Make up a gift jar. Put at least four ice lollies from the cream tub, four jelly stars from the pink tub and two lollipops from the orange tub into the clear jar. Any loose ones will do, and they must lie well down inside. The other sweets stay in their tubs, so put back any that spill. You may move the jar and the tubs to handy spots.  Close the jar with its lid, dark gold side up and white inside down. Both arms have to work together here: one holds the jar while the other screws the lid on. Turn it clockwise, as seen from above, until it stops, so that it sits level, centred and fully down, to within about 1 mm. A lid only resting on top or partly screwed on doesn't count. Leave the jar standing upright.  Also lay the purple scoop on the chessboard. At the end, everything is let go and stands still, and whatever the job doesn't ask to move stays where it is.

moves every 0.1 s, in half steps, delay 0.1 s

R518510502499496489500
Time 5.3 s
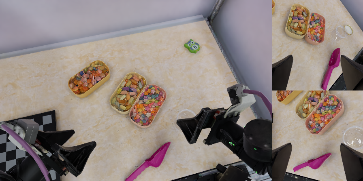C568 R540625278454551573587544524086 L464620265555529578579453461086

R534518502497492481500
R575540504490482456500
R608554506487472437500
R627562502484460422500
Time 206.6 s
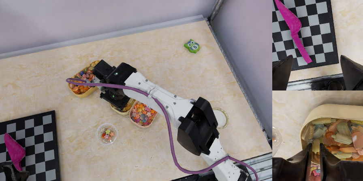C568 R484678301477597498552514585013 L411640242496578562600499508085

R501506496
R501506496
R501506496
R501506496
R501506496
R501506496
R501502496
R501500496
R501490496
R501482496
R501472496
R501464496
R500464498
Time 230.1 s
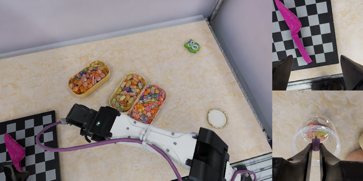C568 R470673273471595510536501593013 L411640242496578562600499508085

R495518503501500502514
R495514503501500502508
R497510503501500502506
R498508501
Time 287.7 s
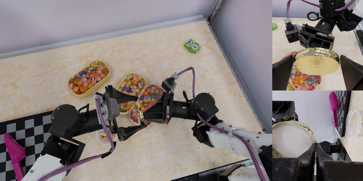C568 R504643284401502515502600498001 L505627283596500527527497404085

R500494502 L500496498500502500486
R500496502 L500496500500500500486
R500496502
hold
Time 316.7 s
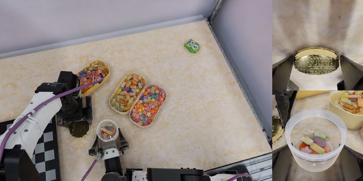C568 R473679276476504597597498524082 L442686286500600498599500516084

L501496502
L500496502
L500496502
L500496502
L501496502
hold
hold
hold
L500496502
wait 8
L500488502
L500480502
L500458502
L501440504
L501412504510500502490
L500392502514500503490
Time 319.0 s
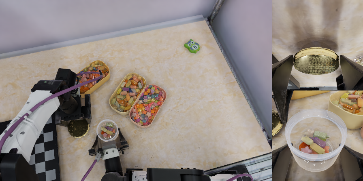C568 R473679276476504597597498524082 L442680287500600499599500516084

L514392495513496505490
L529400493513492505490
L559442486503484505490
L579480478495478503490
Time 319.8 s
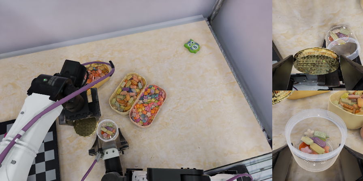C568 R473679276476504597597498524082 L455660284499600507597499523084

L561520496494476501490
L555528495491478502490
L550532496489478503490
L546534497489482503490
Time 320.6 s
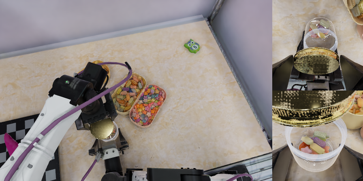C568 R473679276476504597597498524082 L468659282499600506593499537084

L516546502489494501490
L514546501489496501490
L512548503487496501490
L512554503488498499490
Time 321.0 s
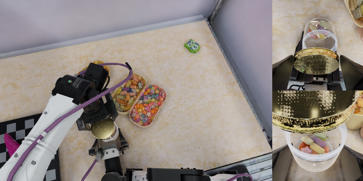C568 R473679276476504597597498524082 L469660282499600504592500539084

L510552502488498499490
L510546502490498500490
L510542500490498500490
L508542500490498500490
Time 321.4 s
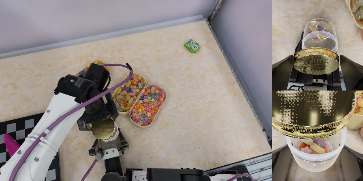C568 R473679276476504597597498524082 L469662281498600502592501539084

L508542500490498500490
L508542502490498500490
L508538500492498500490
L504526499494498501490
L502510499
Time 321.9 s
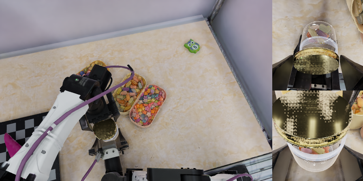C568 R473679276476504597597498524082 L470666282498600499592502539084

hold
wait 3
L501502496500500498490
L504506493499500496490
L504504493
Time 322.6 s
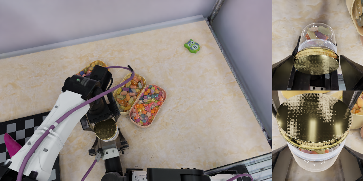C568 R473679276476504597597498524082 L470668282499600498592502540084

L502494499503500497490
L503494503
L501500502
L502506500502500499490
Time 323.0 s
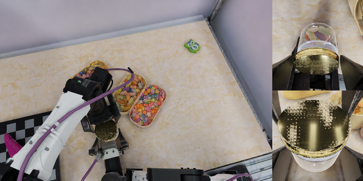C568 R473679276476504597597498524082 L471669281500600497592502540084

L500510500
L491510496500486500490
L482510491500470500490
L485510486498456500490
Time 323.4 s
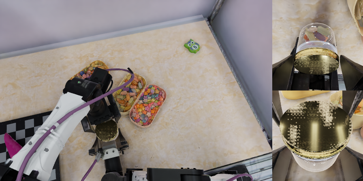C568 R473679276476504597597498524082 L471670281501600498591500541084

L490512481498448500490
L498510485496444501490
L506508491494442501490
L500508500492440500490
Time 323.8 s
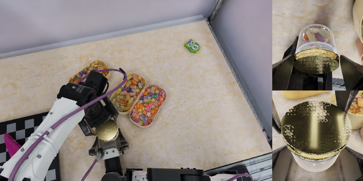C568 R473679276476504597597498524082 L470670280501600501580499560084

L495508505494440501490
L486508497496440499490
L481508493499442498490
L483506492500452498490
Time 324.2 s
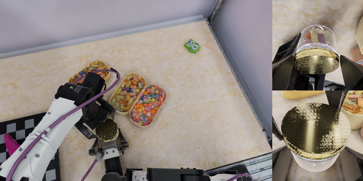C568 R473679276476504597597498524082 L469671280500600498562502578084

L488506489500456500490
L491504485500462502490
L493506480500460502490
L492510482497466503490
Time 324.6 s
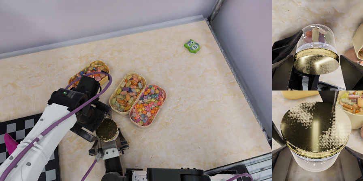C568 R473679276476504597597498524082 L468670279503600500547499588084

L495516488495476503490
L496516493495488505490
L499510498495496503490
L497510497
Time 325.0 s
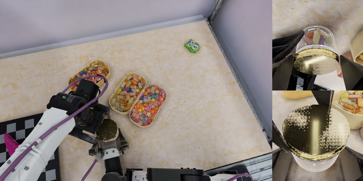C568 R473679276476504597597498524082 L468672278503600500536499593084

L497508497
L497506497
L497506497
L497506497
L497504497
L499504498
L499504498
L500504502498516501490
L499506504498532501490
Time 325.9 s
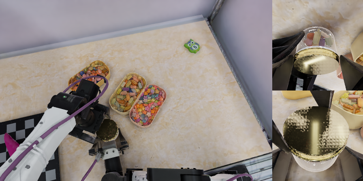C568 R473679276476504597597498524082 L468672278502600500535499594084

L502506507498546501490
L502506509500554502490
L504506509500558502490
L506506510501562502490
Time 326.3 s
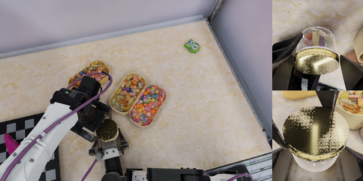C568 R473679276476504597597498524082 L468672279502600498551501586084

L506506510501564502490
L506506510502564500490
L508506508502564500490
L508506508502564500490
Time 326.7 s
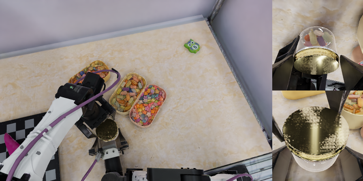C568 R473679276476504597597498524082 L469672280502600497571501570084

L508506508501564502490
L509506506501564502490
L511506507503566503490
L511506507504566501490
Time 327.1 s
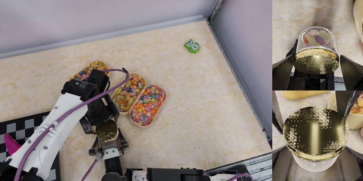C568 R473679276476504597597498524082 L470672281502600496588500548084

L511506505504566501490
L511506505502566500490
L513506505502566500490
L514506503502568500490
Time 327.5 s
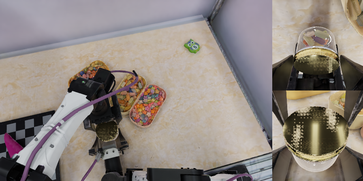C568 R473679276476504597597498524082 L472672282501600497597500524084

L514506503502568500490
L514506503502570500490
L514506501500572500490
L500500500500500500490
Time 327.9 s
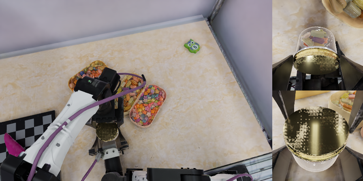C568 R473679276476504597597498524082 L473672282500600497600500502084

L500500500500500500490
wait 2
L502504499500506500490
L502506499502514499490
L504506499502520499490
L504506499500524498490
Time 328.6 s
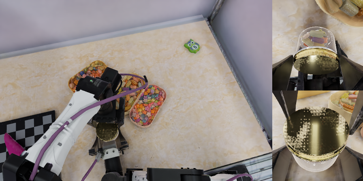C568 R473679276476504597597499524082 L473672282499600497600500498084

L505506497500528500490
L504506499500530500490
L506506499500530500490
L506506499500530500490
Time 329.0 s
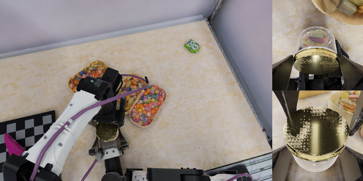C568 R473679276476504597597498524082 L473672282500600497600500494084

L506506499500530500490
L506506499500530500490
L506506499500530500490
L504506499500530500490
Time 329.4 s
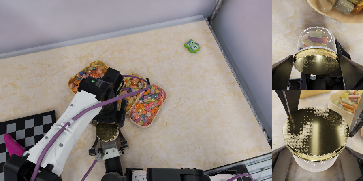C568 R473679276476504597597498524082 L473672282499600497599500489084

L504506499500530500490
L506506499500532500490
L506506499500534500490
L500500500500500500490
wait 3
L502500507
L502500515
L504500526500502500514
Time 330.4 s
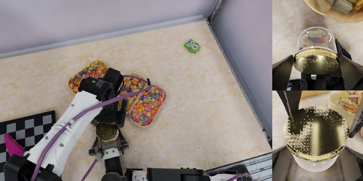C568 R473679276476504597597498524082 L474672282499600497599500487084

L506500534
L505498538
L506490541509502496500
L503470532516502494500
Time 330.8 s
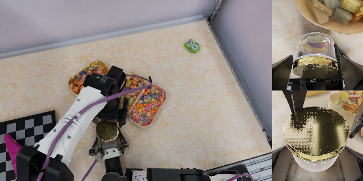C568 R473679276476504597597499524082 L475675284498600493599502487085

L501452523522502493500
L498438516529502493500
L497422512535502492500
R500500498 L497396512533502492500
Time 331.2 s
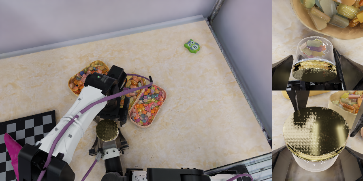C568 R473679276476504597597499524082 L475675285498600495599501487085

R500498498 L500376518531502493500
R500498498501498496514 L492376500524502496500
R500498500501498496505 L482380479517502496500
L477402468513502499500
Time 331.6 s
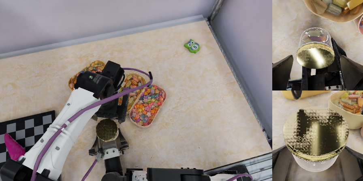C568 R472680276475505597597498525083 L475664285501600504599500487085

R501490502 L472402456513502497500
R501480502503504505500 L466408444513502499500
R501480502503504505500 L466424446510502500500
R503480497503504505500 L463422439508502500500
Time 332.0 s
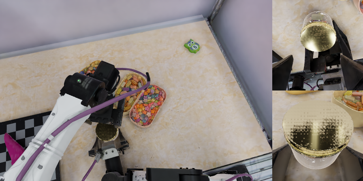C568 R472681276473506596596495527085 L472654279501600505599499487085

R504482493502504507500 L461422439511502499500
R504482491501504506500 L464434444508502500500
R509484480501504506500 L472446462508500500500
R511484466501504506500 L482460483509500498500
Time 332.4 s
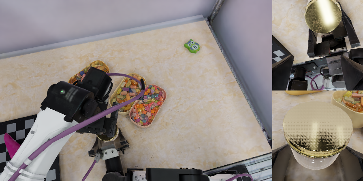C568 R473681276473505596596494527085 L468647271501600506599499487085

R513478454501506506500 L487476493508502500500
R515474446499506506500 L488480497508502500500
R516462452495506505500 L490480498508502500500
R515450463493506504500 L490478498508502500500
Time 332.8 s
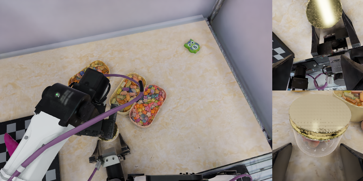C568 R473681270472505596596494528085 L467645270501600506599500487085

R515430473488508505500 L490478498508502500500
R514424479488510505500 L492480498509502498500
R515430481489510503500 L494488499
R511436482491508504500
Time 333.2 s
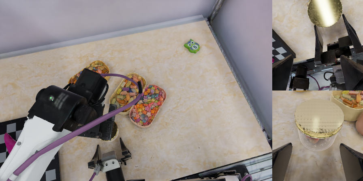C568 R475674266472512595596494529085 L466643269502600510599500486085

R510446484493508502500 L501504502
R509450488495508503500 L501508502
R505448489496506507500 L501508504
R500444490498506510500 L501506502
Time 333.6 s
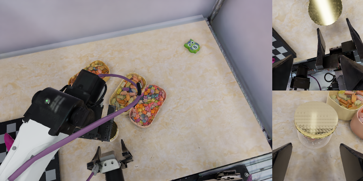C568 R476671264474517595596492527085 L466642268502599510599499485085

R499440489497504512500 L501506502
R492436490497504514500 L501506502
R490436489496504516500 L501506502
R490442489498504516500 L501506502
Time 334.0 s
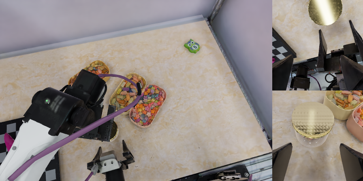C568 R478669264476520595596490526085 L466642268502599510599499485085

R490450491499502514500 L501506502
R492454492501502515500 L501506502
R489454493501502515500 L501504502
R487452493502502517500
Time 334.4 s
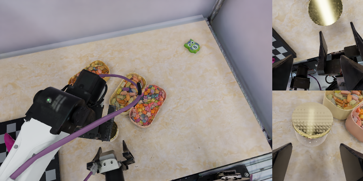C568 R478668263477521595596490526085 L466642269502600510599500485085

R487450493502502517500
R487452495502502517500
R492464498503502513500
R500482502502504507500
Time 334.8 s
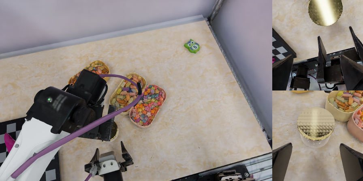C568 R476663262475521594596496527085 L466643269502600509599500485085

R503498505
R503504503
R503504503
R503506503
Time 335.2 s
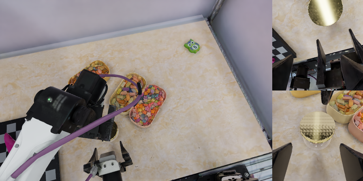C568 R476661262475520595597499526085 L466643269502600509599500485085

R503508503
R502508500
R502508500
R502510500
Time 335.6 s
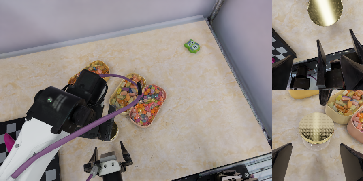C568 R476661262476519595597499525085 L466643269502600510599500485085

R500508500
R500508500
R500508500
R500504500
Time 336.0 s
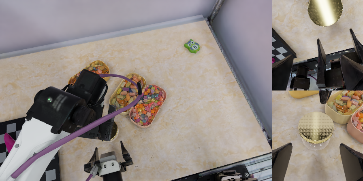C568 R476662262476519595597498525085 L466643269502600510599500485085

hold
hold
hold
hold
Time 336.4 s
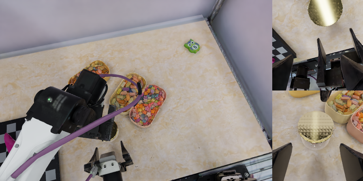C568 R476662262476519595597497525085 L466643269502600510599500485085

hold
hold
hold
hold
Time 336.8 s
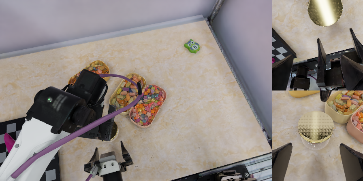C568 R476662262476519595597497525085 L466643269502600510599500485085

hold
hold
hold
hold
